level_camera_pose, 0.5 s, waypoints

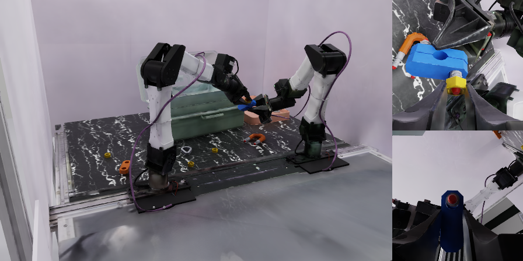R 221 429 1346, -97 22 -10, 23 68 -70, 26. L 201 383 1300, 57 45 69, 70 -71 -11, 22. Camera 583, 0 37 93, 100 0 0
R555607587403522490523568430026 L550596575557545569570429489022

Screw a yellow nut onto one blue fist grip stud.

R555607587403521489523568431000 L551594576560543568571512430001
